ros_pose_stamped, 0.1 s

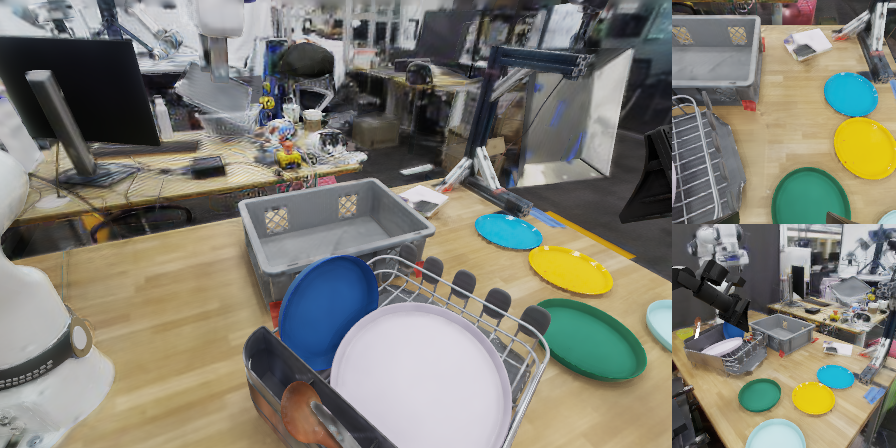R 340 -3 309, 74 -1 -67, -1 -100 1, 74. Camera 158 539 531, 77 -34 -54, -40 -92 2
pose: {position: {x: 0.3400, y: -0.0029, z: 0.3087}, orientation: {x: 0.915, y: -0.004, z: 0.403, w: 0.006}}
gripper: {position: 0.0740}

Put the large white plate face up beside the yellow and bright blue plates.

pose: {position: {x: 0.3403, y: 0.0033, z: 0.3063}, orientation: {x: 0.920, y: -0.006, z: 0.392, w: 0.001}}
gripper: {position: 0.0400}
